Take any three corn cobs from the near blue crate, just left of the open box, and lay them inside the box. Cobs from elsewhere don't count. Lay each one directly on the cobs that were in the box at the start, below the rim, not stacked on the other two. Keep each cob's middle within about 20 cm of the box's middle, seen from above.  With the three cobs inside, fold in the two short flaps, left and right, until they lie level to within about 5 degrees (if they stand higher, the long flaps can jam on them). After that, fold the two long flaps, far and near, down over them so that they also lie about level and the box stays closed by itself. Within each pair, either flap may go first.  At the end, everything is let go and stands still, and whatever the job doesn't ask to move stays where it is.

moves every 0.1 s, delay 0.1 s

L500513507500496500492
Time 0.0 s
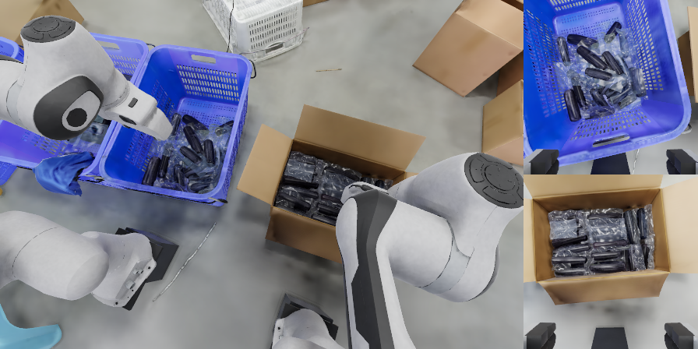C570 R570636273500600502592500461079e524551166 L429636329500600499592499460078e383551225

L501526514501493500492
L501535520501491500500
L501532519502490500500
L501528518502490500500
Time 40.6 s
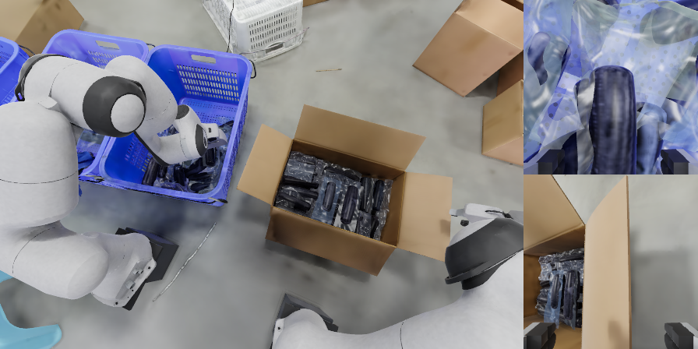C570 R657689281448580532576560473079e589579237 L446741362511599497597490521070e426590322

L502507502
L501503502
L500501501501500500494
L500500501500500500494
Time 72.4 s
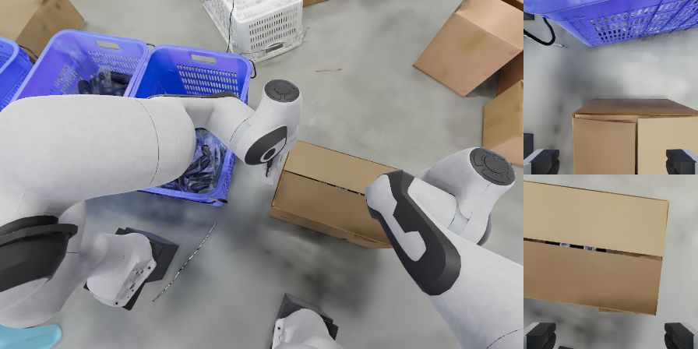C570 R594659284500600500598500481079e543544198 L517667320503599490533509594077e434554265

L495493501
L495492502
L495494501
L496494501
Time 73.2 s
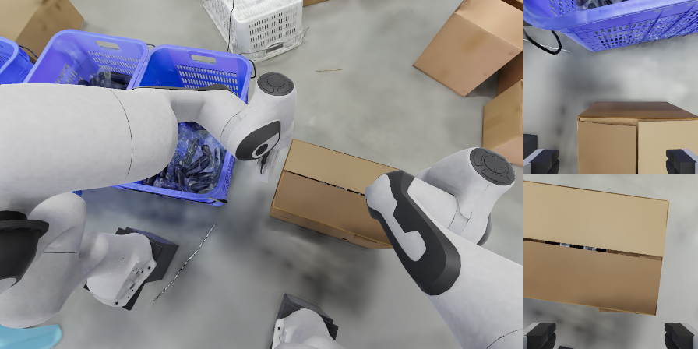C570 R594659284500600500598500481079e543544198 L514663321503599490533509594077e429552265

hold
hold
L500500502
hold
hold
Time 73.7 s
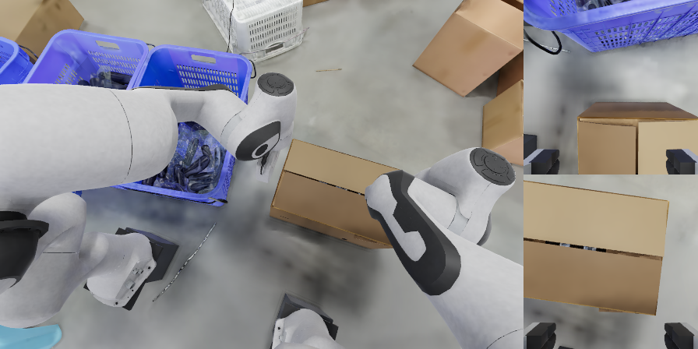C570 R594659284500600500598500481079e543544198 L514663321503599490533509594077e429552265

hold
hold
hold
hold
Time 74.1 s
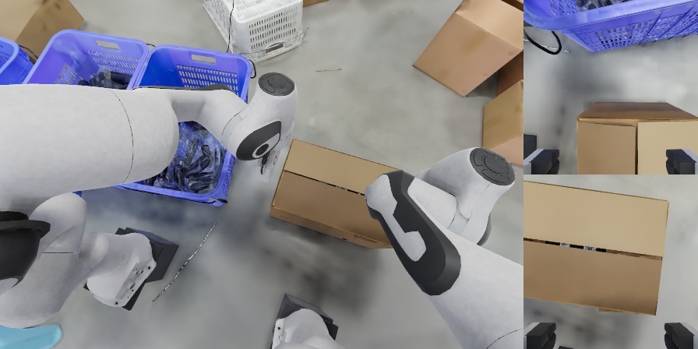C570 R594659284500600500598500481079e543544198 L514663321502599490532509594077e430552265

hold
hold
hold
hold
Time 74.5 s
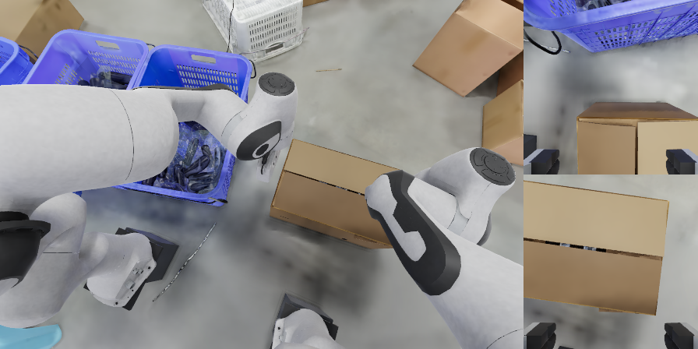C570 R594659284500600500598500481079e543544198 L514663321502599490532509594077e430552265

hold
hold
hold
hold
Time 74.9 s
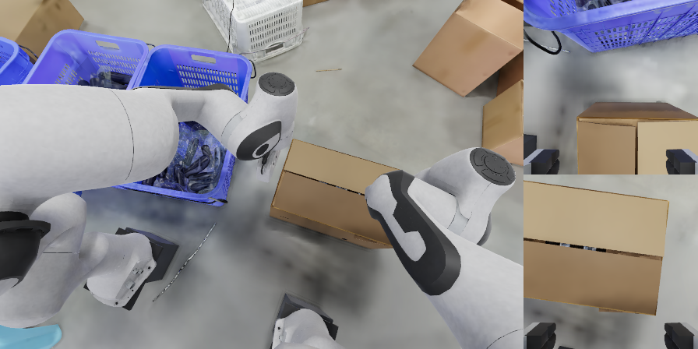C570 R594659284500600500598500481079e543544198 L514663321502599490532509594077e430552265

done
